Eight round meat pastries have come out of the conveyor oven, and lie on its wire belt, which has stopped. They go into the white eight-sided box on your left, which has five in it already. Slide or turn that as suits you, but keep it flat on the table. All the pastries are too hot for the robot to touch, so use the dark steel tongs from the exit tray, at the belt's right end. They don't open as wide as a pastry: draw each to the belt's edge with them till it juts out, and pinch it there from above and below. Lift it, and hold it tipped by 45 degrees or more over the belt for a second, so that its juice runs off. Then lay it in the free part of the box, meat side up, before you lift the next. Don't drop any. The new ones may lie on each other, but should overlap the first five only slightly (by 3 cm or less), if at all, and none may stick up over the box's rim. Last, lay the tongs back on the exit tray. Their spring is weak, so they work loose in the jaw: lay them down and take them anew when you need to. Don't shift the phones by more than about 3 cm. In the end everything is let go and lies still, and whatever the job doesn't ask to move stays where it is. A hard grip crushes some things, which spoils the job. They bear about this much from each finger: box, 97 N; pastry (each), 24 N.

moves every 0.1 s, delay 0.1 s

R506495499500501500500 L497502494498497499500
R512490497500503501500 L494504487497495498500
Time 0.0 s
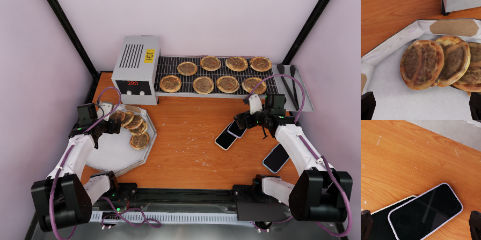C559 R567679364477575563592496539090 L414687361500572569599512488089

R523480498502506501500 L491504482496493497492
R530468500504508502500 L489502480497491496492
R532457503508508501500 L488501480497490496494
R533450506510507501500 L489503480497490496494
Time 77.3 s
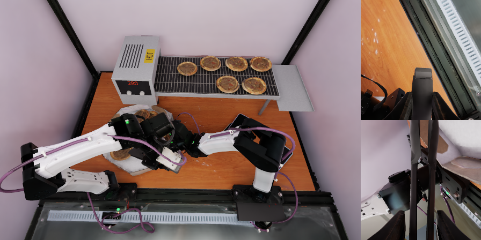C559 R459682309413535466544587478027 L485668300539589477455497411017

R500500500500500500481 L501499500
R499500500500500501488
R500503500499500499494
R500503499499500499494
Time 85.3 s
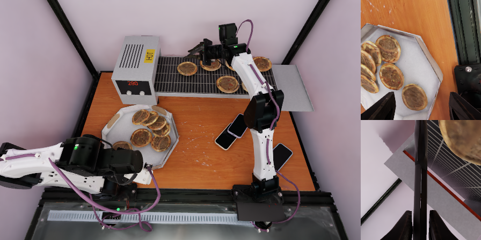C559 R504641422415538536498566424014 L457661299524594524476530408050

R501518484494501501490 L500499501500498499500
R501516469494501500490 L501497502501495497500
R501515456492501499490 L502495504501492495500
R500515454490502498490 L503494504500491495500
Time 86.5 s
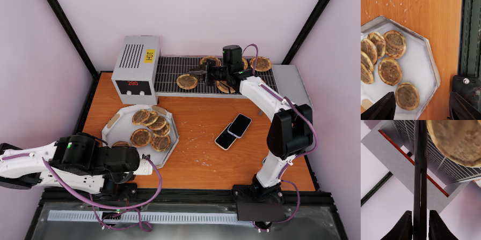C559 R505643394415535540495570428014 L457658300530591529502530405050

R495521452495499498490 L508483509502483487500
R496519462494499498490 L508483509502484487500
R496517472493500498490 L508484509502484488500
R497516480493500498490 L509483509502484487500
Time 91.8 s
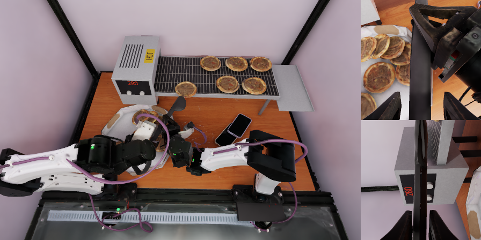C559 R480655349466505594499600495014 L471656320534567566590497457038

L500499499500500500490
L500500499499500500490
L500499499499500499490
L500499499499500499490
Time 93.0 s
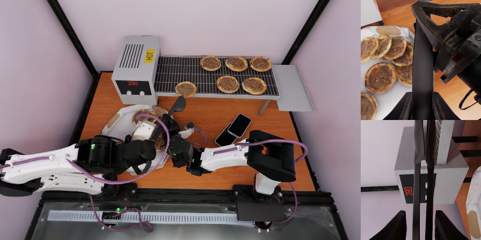C559 R480655349466505594499600495029 L471656320533567566591497458018

R497506501500500501532 L498501497
R499504502500501501510 L498501497
R501500505501500502500 L501501499499503501500
R502498508 L504501502499504500500
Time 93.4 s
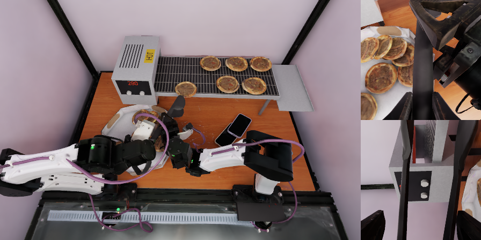C559 R479657349465506594501600494065 L471656321533567567591496459018

R505499514501500503500 L508502508499504500500
R508500519501500503500 L511503514499504500500
R508499518501500503500 L510504511499504501500
R508502516501500502495 L510509510500505501500
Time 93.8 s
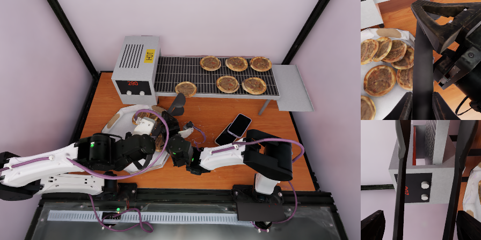C559 R480657351465505593499600494065 L472655323534566567591494460018

R507505514501501501495 L509512507500505501500
R507505513501501501490 L509514507500505501500
R505502512501501502490 L507514506499504503500
R505500511501500502490 L506513504499504503500
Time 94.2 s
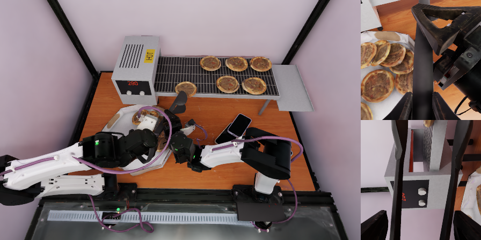C559 R482660354465506594501600494057 L474657327534565568591494460018

R504499510501500503490 L505514504499504504500
R504499510501500503493 L504513503499504503500
R504498510501501503500 L503512504499504503500
R505497510502501503500 L502510505498503503500
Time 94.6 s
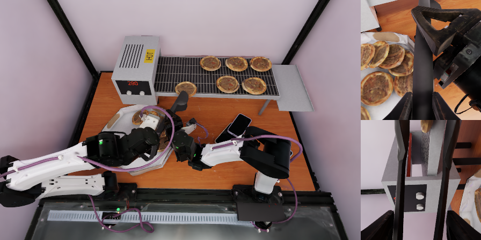C559 R483661356466507594501600493046 L475658328534566568591495459018

R504496509502501503500 L502509503498503503500
R503496507502500503500 L501509501498503504500
R503495505502500503500 L501508499499503504500
R502495504502500503500 L500507499499503503500
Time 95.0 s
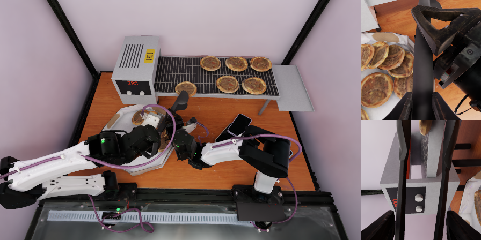C559 R483661357466507594501600493046 L475659330534566567591494460018

R503495504502501503500 L500507499499503503500
R502494505502501503500 L500507499499503503500
R502495504501501502500 L500507499499503503500
R502496503 L500506498499503502500
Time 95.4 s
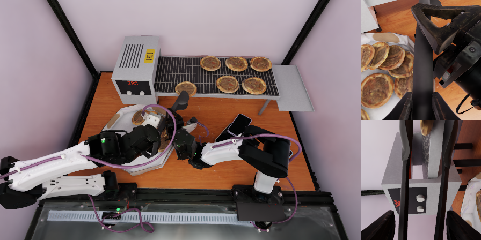C559 R483661358466506594500600494046 L475660330533566567591496459018

R501498502 L500504498
R501498502 L500502498
R501498501
R501499501
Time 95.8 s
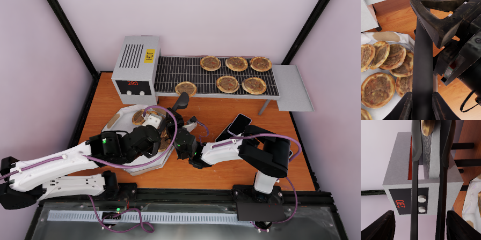C559 R483660358465505594499600494046 L475661330533567567591498458018

hold
R501499501
hold
hold
hold
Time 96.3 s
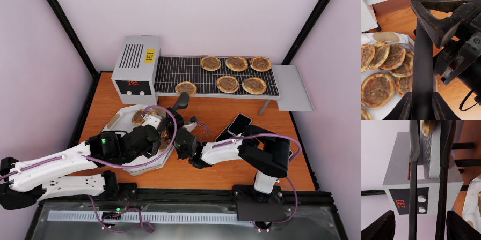C559 R483660358465505594499600494046 L475661330533567567590497458018

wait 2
R500499500500500500495
R500499500500500500495
R500499500500500500490
R500499500500500500490
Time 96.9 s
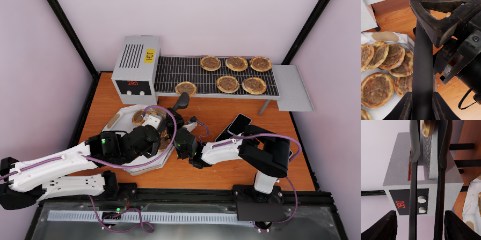C559 R484660358466505594499600494041 L475661330534567566590497457018

R500499500500500500490
R500499500500500500490
R500499500500500500490
R499499499500500501490
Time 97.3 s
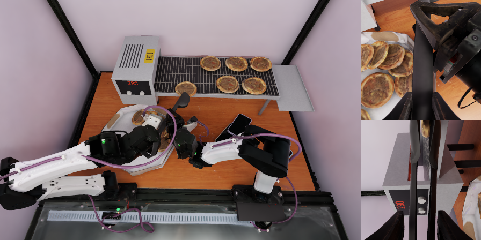C559 R484661359466505594499600494027 L475661330534567566590497457018

R499498499501500501490
R499497500501500501490
R500498500501500501492
R500498499501500501494
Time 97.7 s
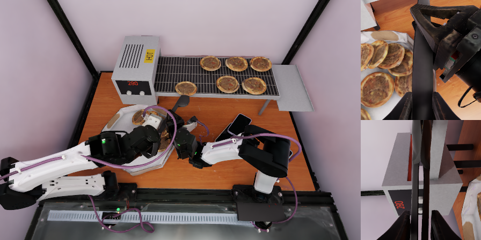C559 R484661359466506594500600494017 L475661329534567566590497457018

R500498499500500501495
R500498500500500501495
R500499500500500501505 L497497498500498501514
L493495495500498502506
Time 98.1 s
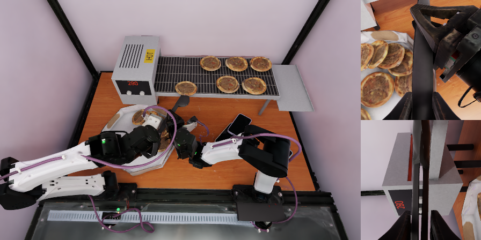C559 R484661359466505594500600494016 L475661329534567566590497457019

R501494501499499498500 L488484487500502503524
R502490502498498495500 L486469482502507503516
R502490502497498494500 L488464486503507500513
R502477503496495492500 L485454484504512501506
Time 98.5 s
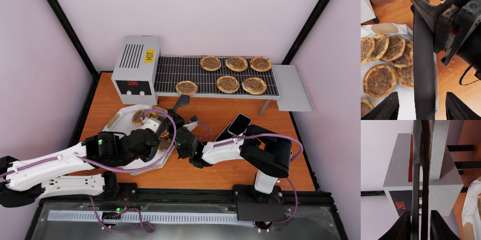C559 R485659359466506594500600494016 L472660324534571562588500453043

R501469504495492489500 L482453481504516504506
R501471503494489485500 L485461479504521508505
R502478501493487482500 L487472480505523509500
R502493498491484477500 L488493482504523513500
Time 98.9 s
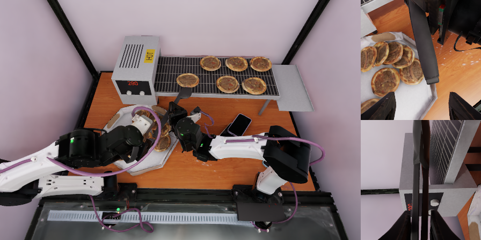C559 R487648361463509592504600492016 L468647319542570558580502440050

R501505497489482473500 L491503483504524516500
R502508497489481472500 L494505484504525516500
R504504496489481473500 L495506485504525516500
R505499495490480474500 L495506485504525515500
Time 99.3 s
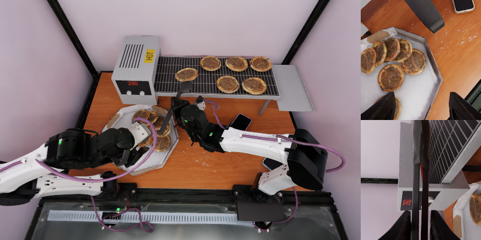C559 R488645362456521587521597487016 L464649314543575550566511426050

R506496495490480474500 L494507485504525515500
R507494495490480474500 L494508484504526515500
R508495494490480474500 L494509485504526516500
R509495494489481475500 L494510485503525516500
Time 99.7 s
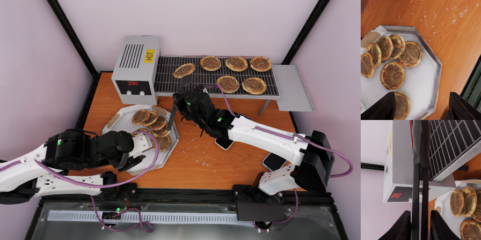C559 R491641364449540576545588484016 L461652309542582540542522412050

R509497494489481475500 L494512485503525517500
R508500495488481474500 L494513485503525517500
R507505496487481473500 L494514485503525518500
R508508496486481472500 L494515486503525517500
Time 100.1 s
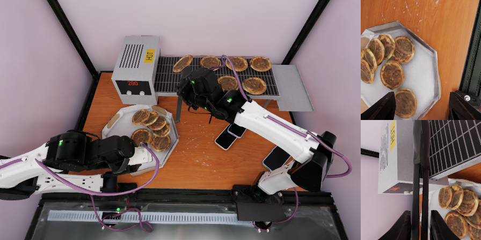C559 R493633365447553567562578487016 L459655304538587532516528405050

R510508496486481472500 L493515486503524517500
R509511493488485478500 L495511491503518513500
R508511492490488483500 L496508493503514510500
R506512491491490486500 L498506496503510508500
